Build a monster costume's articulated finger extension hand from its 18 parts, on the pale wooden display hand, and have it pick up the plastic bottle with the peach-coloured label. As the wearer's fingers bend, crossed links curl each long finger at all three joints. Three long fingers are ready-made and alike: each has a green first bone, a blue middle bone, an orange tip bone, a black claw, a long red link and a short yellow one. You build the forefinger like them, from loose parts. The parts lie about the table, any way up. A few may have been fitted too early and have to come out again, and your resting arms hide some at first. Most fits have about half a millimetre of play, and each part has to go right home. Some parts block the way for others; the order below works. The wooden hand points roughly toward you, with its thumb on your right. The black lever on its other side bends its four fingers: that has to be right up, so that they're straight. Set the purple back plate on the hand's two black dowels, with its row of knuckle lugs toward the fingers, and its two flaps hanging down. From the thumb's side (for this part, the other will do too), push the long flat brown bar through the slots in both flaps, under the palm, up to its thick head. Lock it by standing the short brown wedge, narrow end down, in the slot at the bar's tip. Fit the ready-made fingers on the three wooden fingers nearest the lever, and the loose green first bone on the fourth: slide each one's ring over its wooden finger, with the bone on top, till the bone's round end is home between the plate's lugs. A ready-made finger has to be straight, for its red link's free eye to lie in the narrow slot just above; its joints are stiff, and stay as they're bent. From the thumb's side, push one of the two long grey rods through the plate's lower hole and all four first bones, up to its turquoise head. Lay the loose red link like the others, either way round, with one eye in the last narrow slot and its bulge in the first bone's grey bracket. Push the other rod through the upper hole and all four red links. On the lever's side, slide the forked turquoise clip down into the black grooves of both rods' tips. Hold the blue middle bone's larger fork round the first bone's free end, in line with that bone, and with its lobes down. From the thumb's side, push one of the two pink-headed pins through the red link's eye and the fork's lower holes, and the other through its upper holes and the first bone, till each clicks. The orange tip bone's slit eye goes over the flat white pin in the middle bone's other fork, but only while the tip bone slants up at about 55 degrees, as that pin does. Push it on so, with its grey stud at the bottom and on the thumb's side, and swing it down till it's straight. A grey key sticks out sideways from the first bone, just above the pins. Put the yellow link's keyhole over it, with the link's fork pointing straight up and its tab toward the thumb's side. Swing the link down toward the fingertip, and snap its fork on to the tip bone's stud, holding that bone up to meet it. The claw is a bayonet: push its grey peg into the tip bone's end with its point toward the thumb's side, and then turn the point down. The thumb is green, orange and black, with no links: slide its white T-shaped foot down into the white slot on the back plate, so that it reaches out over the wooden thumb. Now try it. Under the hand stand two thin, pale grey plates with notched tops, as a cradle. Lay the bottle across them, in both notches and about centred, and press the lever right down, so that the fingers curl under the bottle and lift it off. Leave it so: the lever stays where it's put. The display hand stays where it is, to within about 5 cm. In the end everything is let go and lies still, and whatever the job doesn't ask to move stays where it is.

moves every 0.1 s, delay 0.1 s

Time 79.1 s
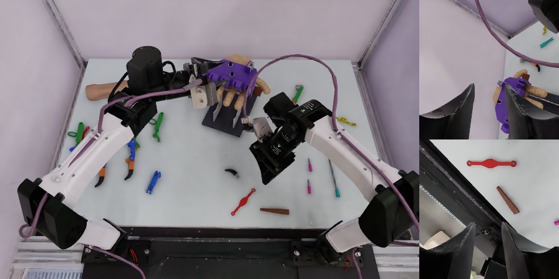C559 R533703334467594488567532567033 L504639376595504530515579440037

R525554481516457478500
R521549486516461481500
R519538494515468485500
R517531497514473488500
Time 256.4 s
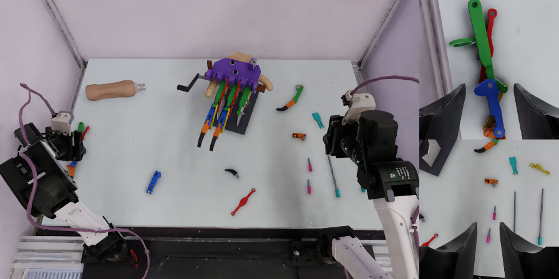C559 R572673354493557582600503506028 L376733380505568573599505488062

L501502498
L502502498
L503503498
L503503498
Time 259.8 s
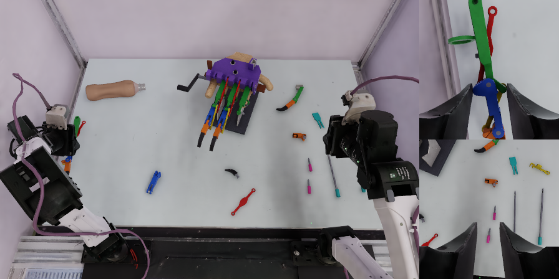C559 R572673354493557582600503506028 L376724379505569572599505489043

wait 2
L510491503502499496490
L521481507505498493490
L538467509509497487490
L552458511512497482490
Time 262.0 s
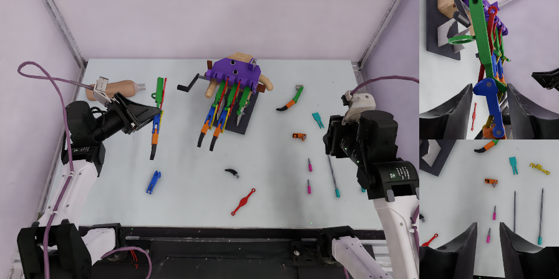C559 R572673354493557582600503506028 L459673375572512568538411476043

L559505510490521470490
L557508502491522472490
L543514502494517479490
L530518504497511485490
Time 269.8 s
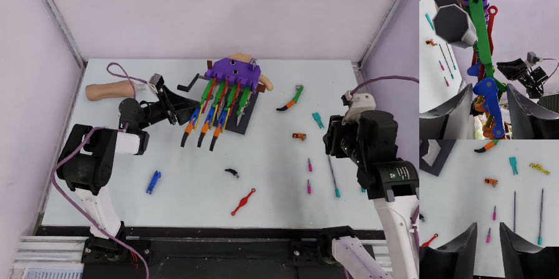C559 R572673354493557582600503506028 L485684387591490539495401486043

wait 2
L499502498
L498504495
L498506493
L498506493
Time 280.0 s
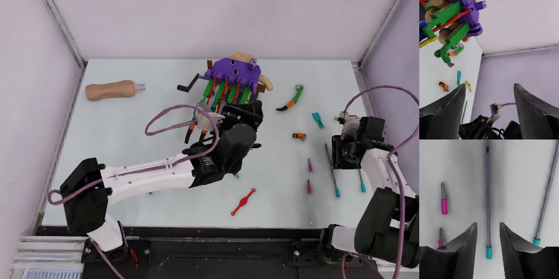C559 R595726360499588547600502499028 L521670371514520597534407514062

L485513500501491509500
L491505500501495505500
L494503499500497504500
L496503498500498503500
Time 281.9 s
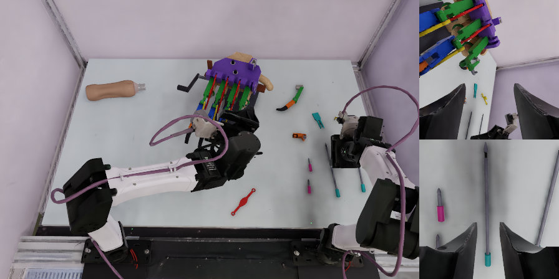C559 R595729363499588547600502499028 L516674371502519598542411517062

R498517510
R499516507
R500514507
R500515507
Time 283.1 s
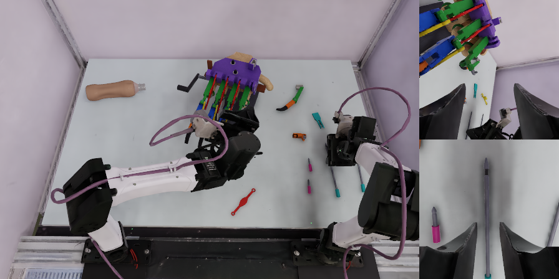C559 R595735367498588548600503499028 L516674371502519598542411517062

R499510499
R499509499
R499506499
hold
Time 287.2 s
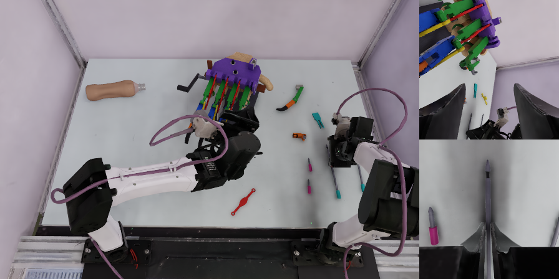C559 R595737366499590543600502498006 L516674371502519598542411517062

R501468507505499500495
R501474509506499499495
R501478509506499499495
R501477511506499499495
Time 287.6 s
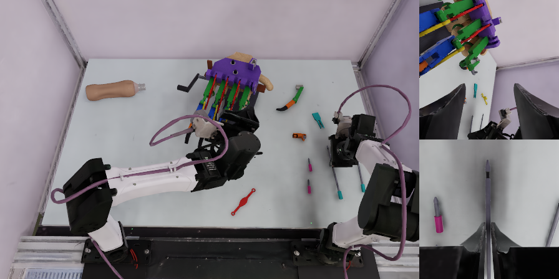C559 R594734364498591541600503498006 L516674371502519598542411517062

R502477512507500499495
R502478512507500499495
R502485509505500499495
R500494504
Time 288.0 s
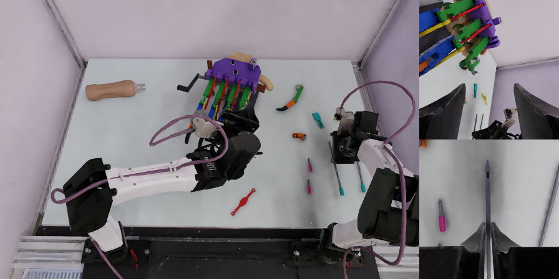C559 R595729366499589546600502498006 L516674371502519598542411517062

hold
R499503499
R499503500
R499502500
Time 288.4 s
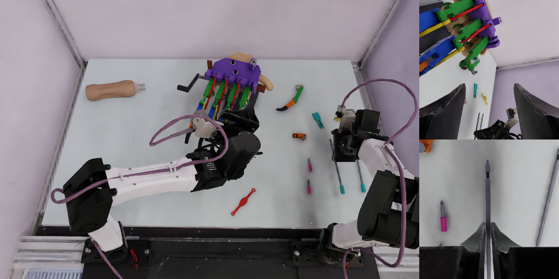C559 R595728367499589546600502498006 L516674371502519598542411517062

R500502500
R500502500
R500502500
R500502500
R500502500
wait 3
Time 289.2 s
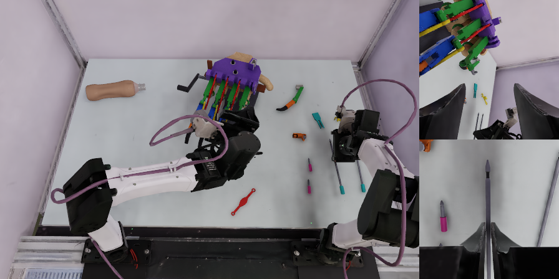C559 R595728367499589546600502498006 L516674371502519598542411517062

hold
R493491511502491498495
R487482521504483495495
R474467535507470491495
R464458543509461487495
R455453542509456485495
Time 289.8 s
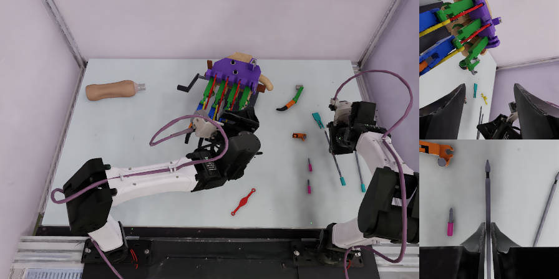C559 R591722374496586550599497514006 L516674371502519598542411517062

R452453538509455484495
R449455531509455483495
R447456526510456483495
R446458520510457483495
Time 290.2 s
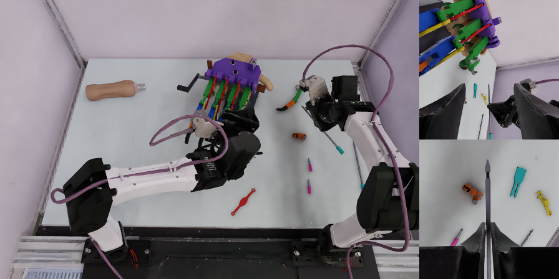C559 R575706389484581557582479553006 L516674371502519598542411517062

R445458517511458484495
R452464512510464486495
R457469508509468487495
R466477503507475489495
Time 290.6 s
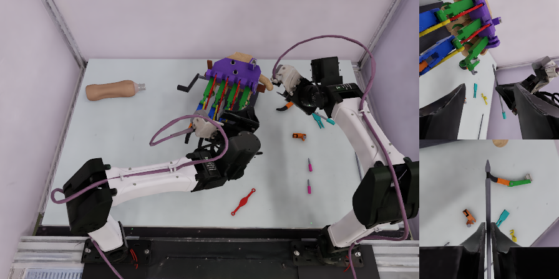C559 R558692395473576558553461576006 L516674371502519598542411517062

R472482501506479491495
R483490499504486494495
R491496498502491496495
R497499499501495497495
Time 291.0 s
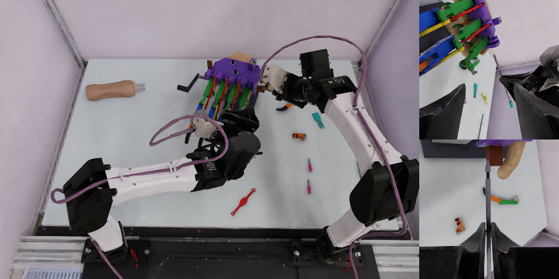C559 R550686396467575557535453581006 L516674371502519598542411517062

R497499499500497498495
R497499500
R497498500
R497498499
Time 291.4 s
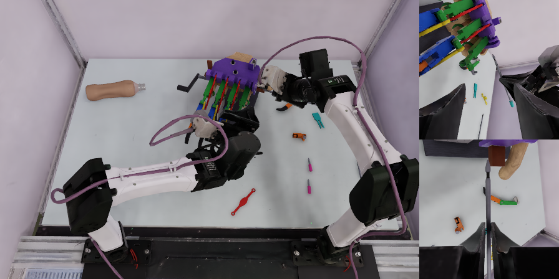C559 R549686396467576556532453582006 L516674371502519598542411517062

R498499499
hold
hold
hold
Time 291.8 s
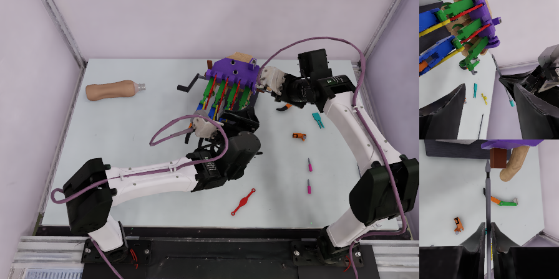C559 R549686396467576556531453582006 L516674371502519598542411517062

hold
R497498501
R495498501500501499495
R492498502
R494500502
R496503502499503498495
R498503503498504499495
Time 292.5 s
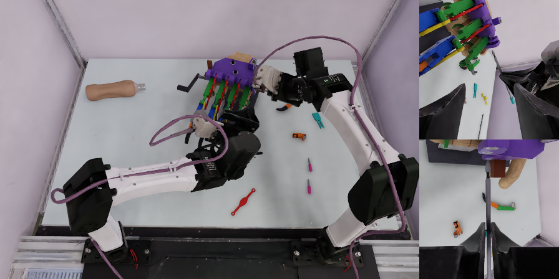C559 R545685396466575556529452583006 L516674371502519598542411517062

R500503503499504499495
R502502502499504500495
R504503501499504499495
R504502501499504500495
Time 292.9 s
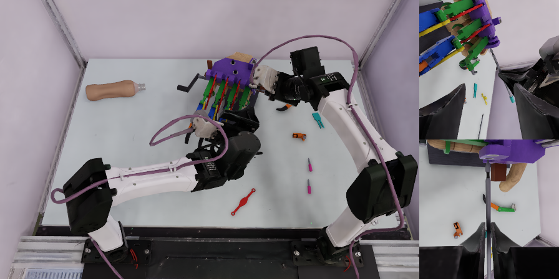C559 R544685397466576556528452583006 L516674371502519598542411517062

R504502501499504500495
R504502501499504500495
R504502501499504500495
R503502501499503499495
R502502501
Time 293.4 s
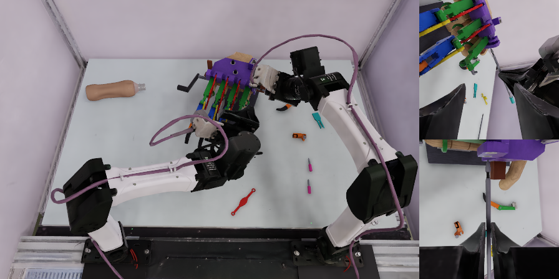C559 R545685397467576556530452583006 L516674371502519598542411517062

hold
hold
hold
hold
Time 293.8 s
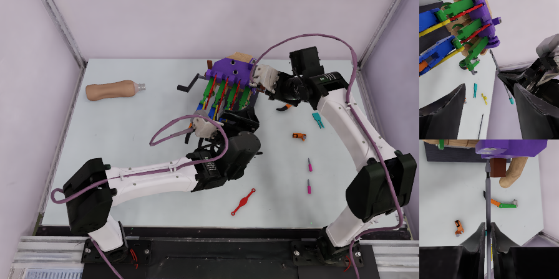C559 R545686397469577556531453582006 L516674371502519598542411517062

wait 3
R497500499
R496500500
R495499500
R496499500
R496499501
R497500501
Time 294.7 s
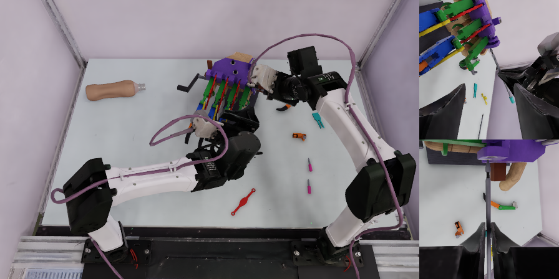C559 R544685397468577556530452582006 L516674371502519598542411517062

R496500501
R495500501
R495499501
R494499501
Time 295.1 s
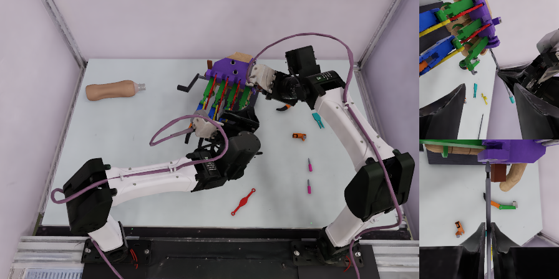C559 R543685397470577556531452582006 L516674371502519598542411517062

R495498500
R495498500
R496498500
R496498500
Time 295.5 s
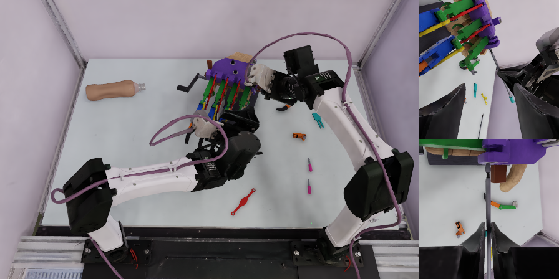C559 R543685397470577556531452582006 L516674371502519598542411517062

R496499500
R496498500
R496498500
R496498501
R496498501
R497498501
R497498500
R498498500
R498498500
R498499500
R498499500
R498499500
R498499500
R498499500
R498499500
R498499500
R498499500
R498499500
R498499500
R498499500
R498499500
R498500501
R499501502
R499502502
R499504502
R498504501
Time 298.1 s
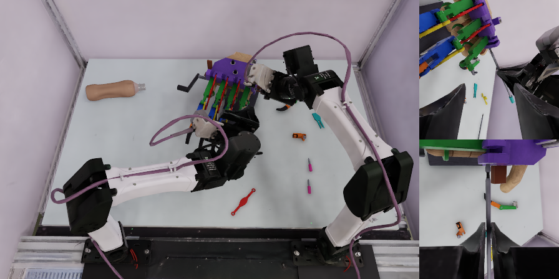C559 R542685397470577556531453582006 L516674371502519598542411517062

R498504499
R499503497
R500501495
R501499494
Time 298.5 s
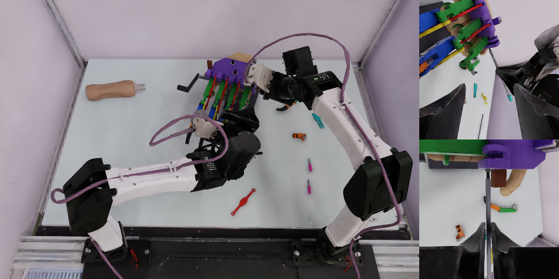C559 R541686398468576556531452582006 L516674371502519598542411517062

R502498493
R502497492
R502495493
R503494493
R503493494
R503492495
R504491496
R504491497
R504491499
R505493500
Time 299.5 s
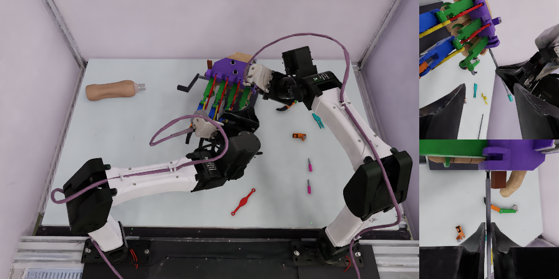C559 R541686398468576556531452582006 L516674371502519598542411517062

R505494502
R506496503
R506497504
R506499504
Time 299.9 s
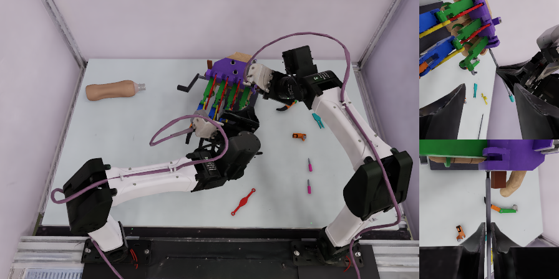C559 R541685397468576556531453582006 L516674371502519598542411517062

R506500504
R505501503
R505503503
R505502501
R504502499
R504500499
R504499499
R504499499
R504499499
R504499499
R504499499
R504499499
R504499499
R504499499
R504499499
R504499499
R504499499
R504499499
R504499499
R504499499
R504499499
R503499499
R503500499
R503500499
R503500500
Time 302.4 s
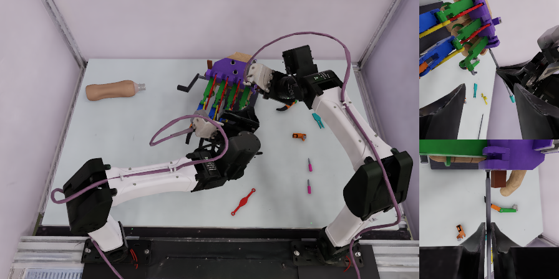C559 R541685397468577556531453583006 L516674371502519598542411517062

R502500500
R502500500
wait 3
R498501501
R496501502
R495501503
R492501504
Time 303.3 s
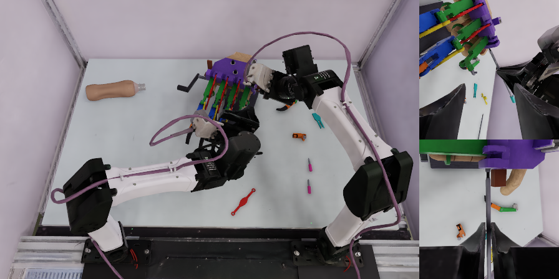C559 R541685397469577556531453583006 L516674371502519598542411517062

R489502506
R487503507
R484503509
R481504510
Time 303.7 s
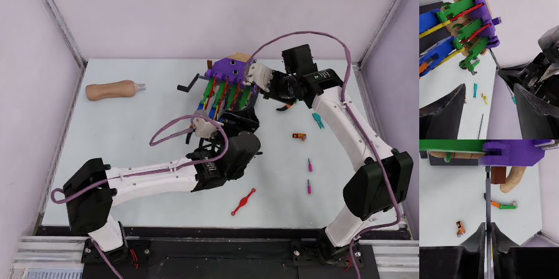C559 R542684397471578556530452583006 L516674371502519598542411517062

R480504511501499503495
R477505512501499504495
R475505512501499504495
R475505512501499504495
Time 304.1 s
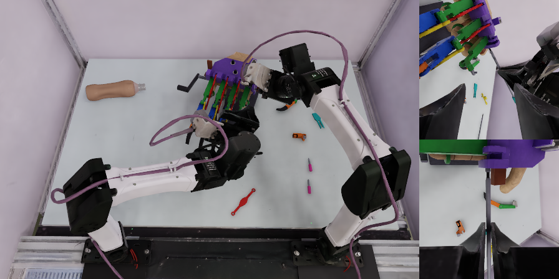C559 R541684397472579555530452583006 L516674371502519598542411517062

R475505512501499504495
R476505512501499505495
R477505512501499505495
R477506512501499505495
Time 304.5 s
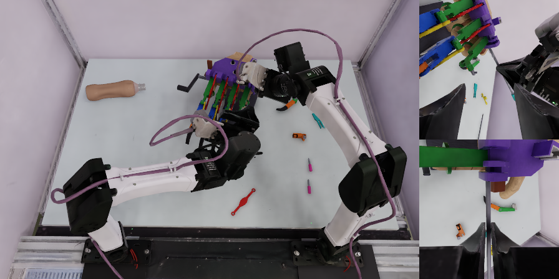C559 R538684398472579555530452583006 L516674371502519598542411517062

R476505512502499504495
R476505512502499504495
R477504512502499504495
R476505512502499505495
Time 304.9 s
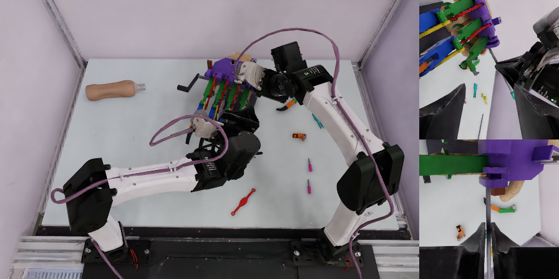C559 R537684398472579555530452583006 L516674371502519598542411517062

R475505512502499505495
R500500500500500500495
hold
hold
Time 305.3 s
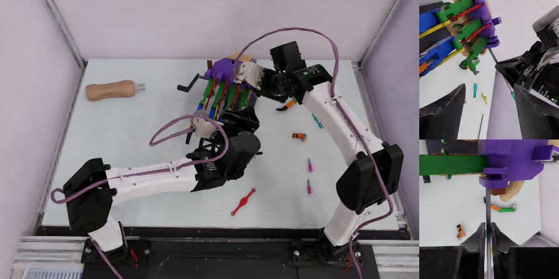C559 R537684398473579555530453583006 L516674371502519598542411517062

hold
R500502500500500502495
R501503501501499503495
R502504501501499505495
R502505501501498506495
R501505501501499505495
R499505502501499504495
R496505503502499503495
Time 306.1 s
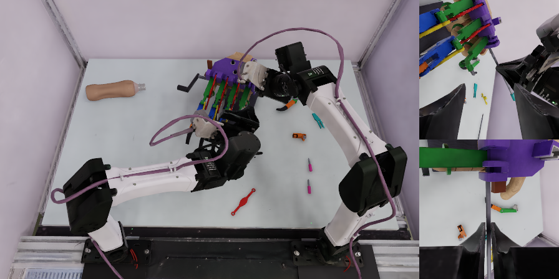C559 R539684398470578555531454583006 L516674371502519598542411517062

R496505503502499502495
R496505503502499502495
R496505503
R497505503
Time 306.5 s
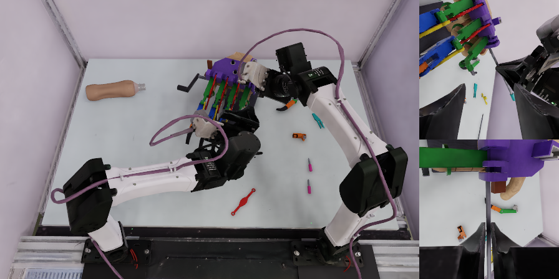C559 R538685398470578555531453583006 L516674371502519598542411517062

R498504502
R499503501
R501502500
R502502499
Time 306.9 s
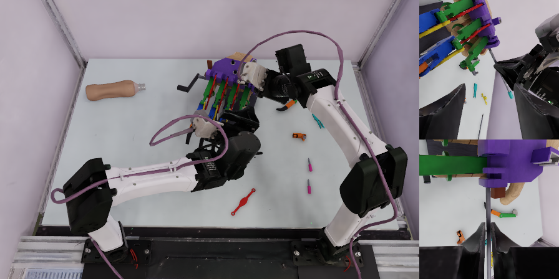C559 R537685399467576556531453582006 L516674371502519598542411517062

R502502499
R502502499
R502502499
R502502499
R502502499
R503502499
R503502499
R502502499
R501502499
R501502499
R501502499
R501501499
R501502499
R501501499
R500502500
R498501501
R497501501
R496501501
R495500502
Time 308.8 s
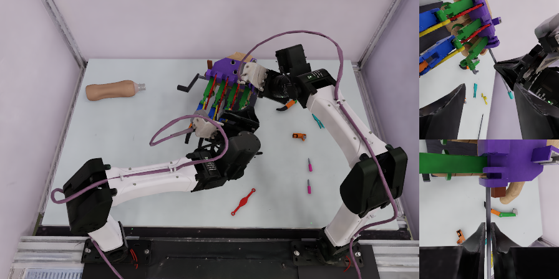C559 R537685399468576556531452582006 L516674371502519598542411517062

R493499502
R492499502
R491499502
R490498502
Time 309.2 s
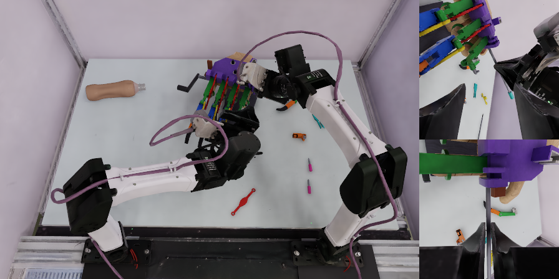C559 R537685399469576557531452582006 L516674371502519598542411517062

R489498502
R488497502
R487497502
R487498503498499502495
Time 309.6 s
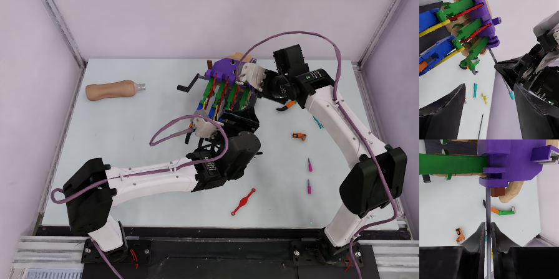C559 R537685398470577557531451582006 L516674371502519598542411517062

R487498503498499503495
R487498504499499503495
R487498504499498503495
R487498504499498503495
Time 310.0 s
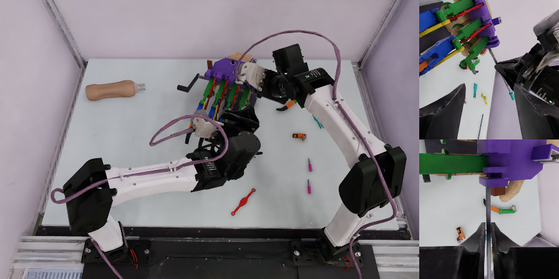C559 R537685398471577557531452582006 L516674371502519598542411517062

R487498504499498503495
R488499503500498503495
R489499503501498503495
R490499503501498503495
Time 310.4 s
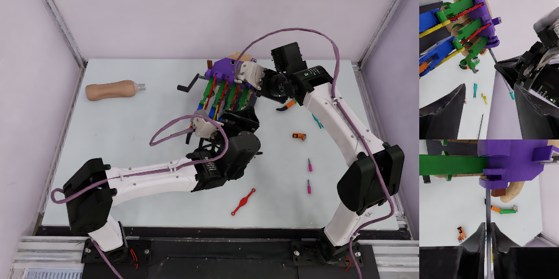C559 R537685399472578555531453583006 L516674371502519598542411517062

R490499503501498503495
R490499503501498503495
R491499504501498503495
R491499505502498503495
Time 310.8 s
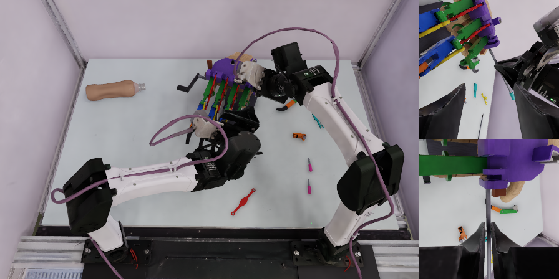C559 R537685398472578555532453583006 L516674371502519598542411517062

R491500506502498503495
R492501507502498503495
R491502506502498503495
R491502505502498503495
R491503504502498503495
R490503503502498503495
R490503502502498503495
R490503501502498503495
R490502500502498503495
R489501500502498503495
R489500499502498503495
R489499499502497503495
R490498499502497503495
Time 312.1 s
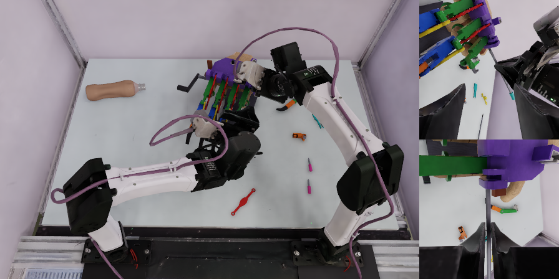C559 R537685398472578555532453582006 L516674371502519598542411517062

R490497500502497503495
R490496501502497503495
R490495501502497503495
R490495502502497503495
R491494503502497503495
R491495504502497503495
R491495505502497503495
R492496506502497503495
R492497507502497503495
